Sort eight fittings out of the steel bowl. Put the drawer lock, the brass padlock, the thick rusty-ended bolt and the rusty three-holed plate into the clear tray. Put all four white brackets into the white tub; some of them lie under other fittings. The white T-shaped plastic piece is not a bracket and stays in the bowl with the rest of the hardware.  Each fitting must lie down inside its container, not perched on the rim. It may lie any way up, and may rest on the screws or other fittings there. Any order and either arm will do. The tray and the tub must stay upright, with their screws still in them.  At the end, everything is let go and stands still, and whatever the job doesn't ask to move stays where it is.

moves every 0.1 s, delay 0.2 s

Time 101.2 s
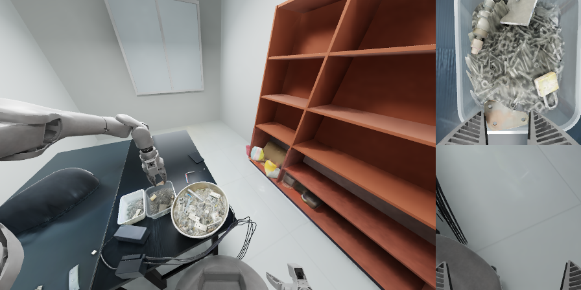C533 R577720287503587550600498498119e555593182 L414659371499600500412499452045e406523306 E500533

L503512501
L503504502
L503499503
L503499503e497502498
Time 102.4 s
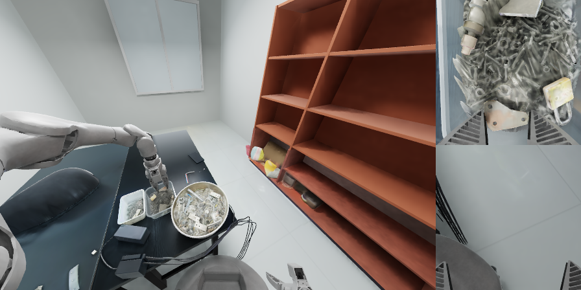C533 R577720287503587550600498498119e555593182 L415666371500600499412499452045e408529309 E500533

hold
hold
hold
hold
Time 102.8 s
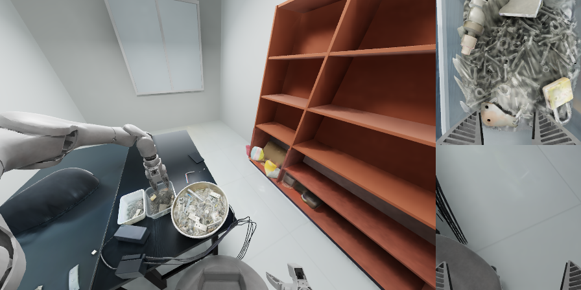C533 R577720287503587550600498498119e555593182 L415666371500600499412499452055e408529309 E500533

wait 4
L500492500
L500482500
L502460500
L504443500
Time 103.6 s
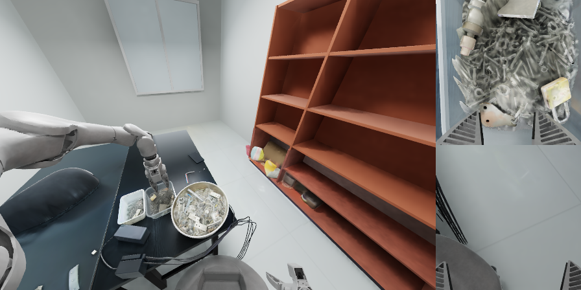C533 R577720287503587550600498498119e555593182 L415664370499600499412498452055e407527308 E500533

L520446497501495499500
L535458493502491499500
L552478487502486499500
L563491483501484499500
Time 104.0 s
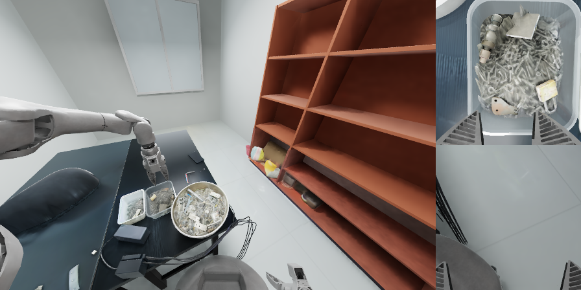C533 R577720287503587550600498498119e555593182 L422644368499600499415499448055e402518303 E500533

L568498479501483499500
L568499479501483499500
L564499470501483499500
L559500461501483500500e517488510
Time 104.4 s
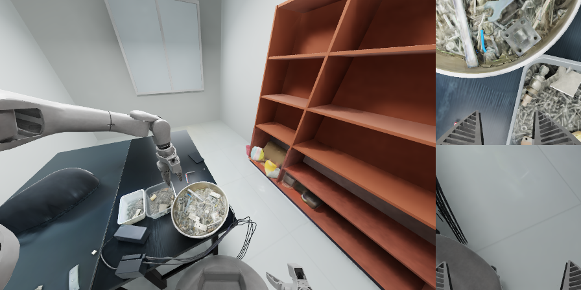C533 R577720287503587550600498498119e555593182 L444642362500600501427501432055e402513301 E500533

L547500448500483500500e511488505
L536498441501484500500
L531499437501484500500
L529501434500484500500
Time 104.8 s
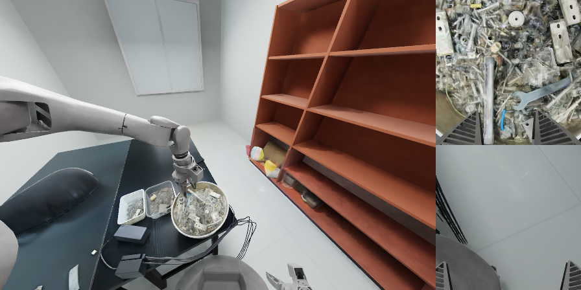C533 R577720287503587550600498498119e555593182 L466642344501600502445502416055e406511304 E500533

L525506435499485501500
L522510436499486501500
L511518453498492502500
L505519473499496502500e518510514
